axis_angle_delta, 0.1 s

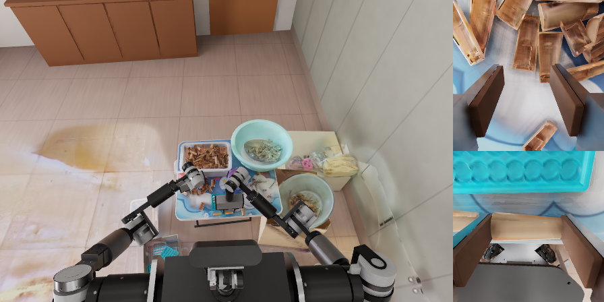R 432 -38 26, 0 0 -100, 3 -100 0, 47. L 551 156 46, 7 1 -100, 36 -93 2, 34. Camera -91 12 1357, 57 -3 -82, -4 -100 1

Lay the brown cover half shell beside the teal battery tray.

right position: -0.1 -0.1 -0.2; rotation: -0.83 0.24 0.50 0.1; gripper: 4.1
left position: 0.0 0.1 -0.3; rotation: 0.99 -0.12 -0.06 0.5; gripper: 3.4
